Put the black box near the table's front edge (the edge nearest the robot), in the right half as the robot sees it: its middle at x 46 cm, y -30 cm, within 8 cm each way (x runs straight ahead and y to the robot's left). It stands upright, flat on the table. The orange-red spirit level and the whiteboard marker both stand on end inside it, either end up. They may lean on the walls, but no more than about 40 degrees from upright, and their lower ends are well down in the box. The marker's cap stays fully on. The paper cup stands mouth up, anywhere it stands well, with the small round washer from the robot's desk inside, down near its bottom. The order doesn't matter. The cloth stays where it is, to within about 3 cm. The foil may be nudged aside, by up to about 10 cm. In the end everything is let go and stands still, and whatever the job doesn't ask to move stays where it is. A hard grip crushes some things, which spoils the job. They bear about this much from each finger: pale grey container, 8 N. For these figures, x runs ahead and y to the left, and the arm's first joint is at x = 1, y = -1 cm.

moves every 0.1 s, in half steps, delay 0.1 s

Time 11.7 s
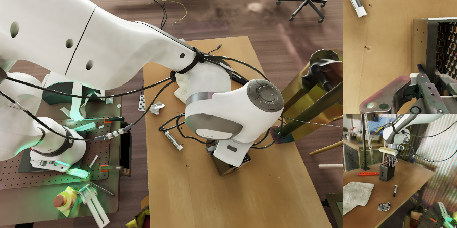C562 R543655296500600500595500532012e434543308

R501498499
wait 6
R501478499
R500458497
R489436480500490500490
R478420463500482503490
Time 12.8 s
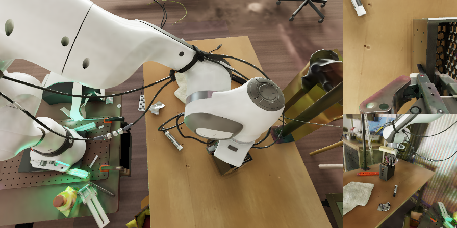C562 R544653295501600500595499533012e433542308

R451432425500466503490
R432448393499452504490
R411474363499440504490
R395492351500432506490
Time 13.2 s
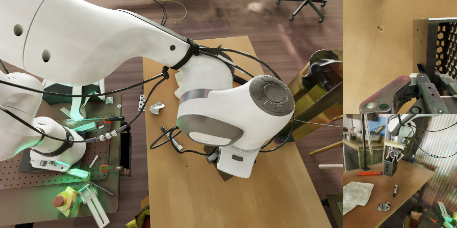C562 R539643285502600500587498549012e426539307

R388500346500426506490
R390502350500424503490
R392500353500424503490
R397500358500424500490
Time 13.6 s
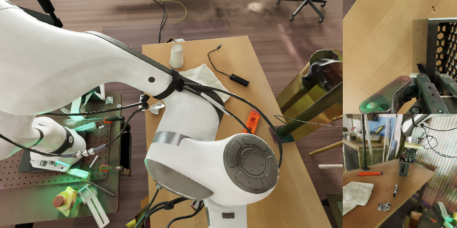C562 R525642261500600500564500577012e419536302

R411510375500432500490
R423522390500438500490
R453546429499458499490
R476566462499474499490
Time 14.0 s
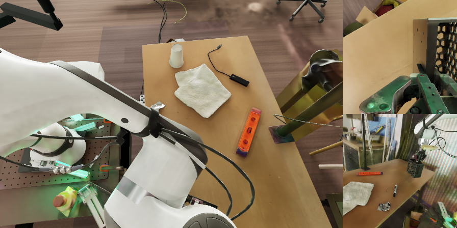C562 R509644240499600501532499595012e415535299

R496566487499488499490
R506562494499494499490
R511544494
R513530493
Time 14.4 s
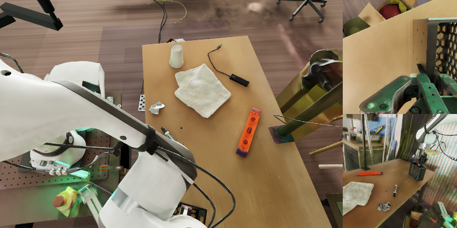C562 R507651239499600501527499596012e416536298

R513518493
R511512494
R511510494
R511508494
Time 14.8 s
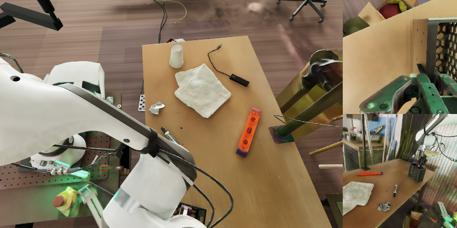C562 R507653239499600501527500596012e417536298

R511508494
R511508494
R510508496
R507508496
R504504496
R503500494
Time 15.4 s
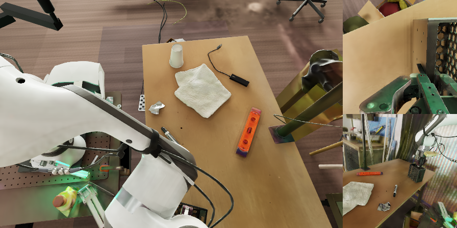C562 R508655239500600500527500596012e418536297

R503498494
R501496496
R503498497
hold
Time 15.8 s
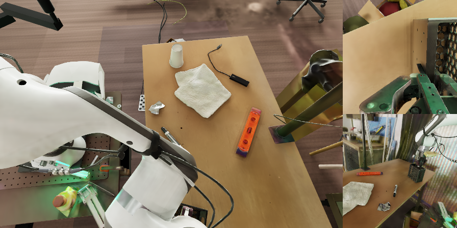C562 R508655238500600500527500596012e418537297

hold
hold
R499500501501500501523
R499500501501500501523
